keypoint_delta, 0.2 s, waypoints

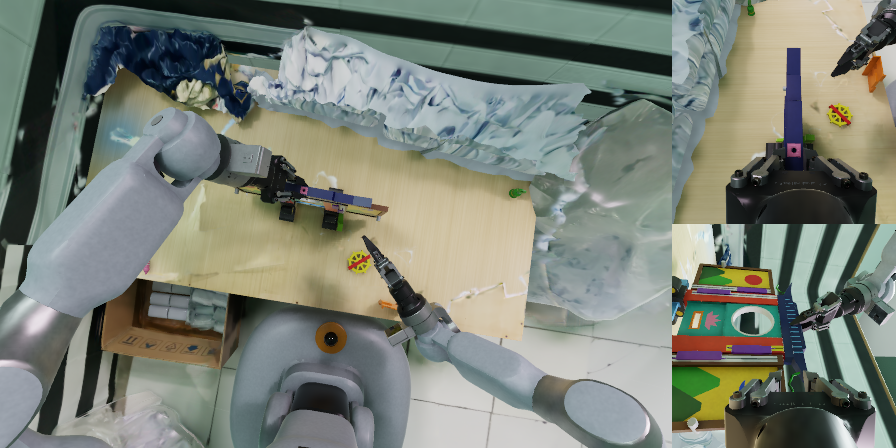R 62 768 11, -56 -18 81, 7 -98 -18, 25. L -75 728 117, 50 86 -9, -19 1 -98, 20. Camera 987, -1 100 6, 100 1 0

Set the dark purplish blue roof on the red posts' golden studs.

R500500500499504501500495499 L496500501499500505498500496
